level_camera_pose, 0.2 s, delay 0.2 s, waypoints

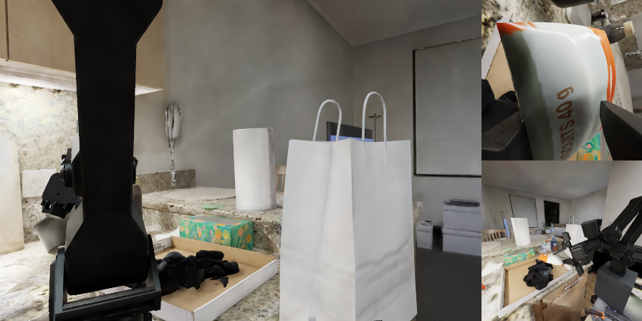R -259 112 578, -35 37 86, 18 -88 45, 36. Camera 326, 0 3 100, 100 2 0
R435528395465537586518412545036

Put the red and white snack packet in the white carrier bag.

R450515391483537591543419541035
